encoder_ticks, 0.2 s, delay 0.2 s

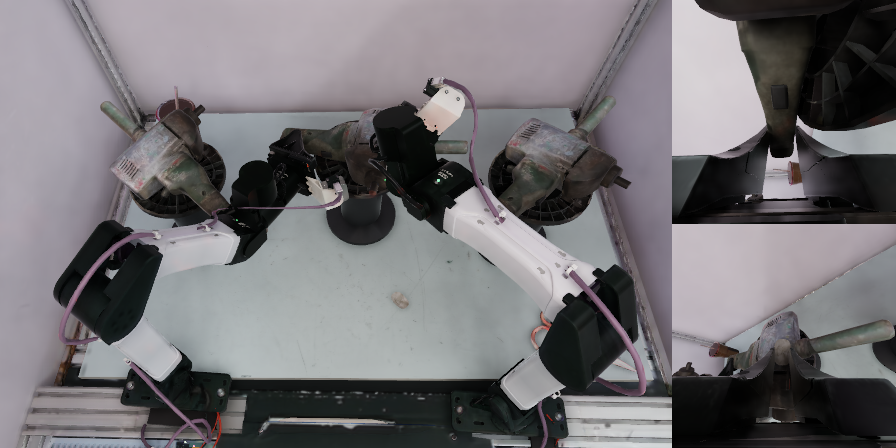R joints 39 88 80 -16 41 44, 397 -82 315, 95 -4 -31, -19 -87 -46, 24. L joints -32 92 44 43 -2 81, 431 99 238, 88 -46 -6, -13 -12 -98, 39. Camera -192 -49 967, 52 8 -85, 8 -100 -4
2495,3045,2962,1863,2519,2547,24,1686,3095,2553,2542,2027,2973,39

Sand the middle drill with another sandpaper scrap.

2526,3013,2931,1836,2507,2562,0,1686,3095,2553,2542,2027,2974,0
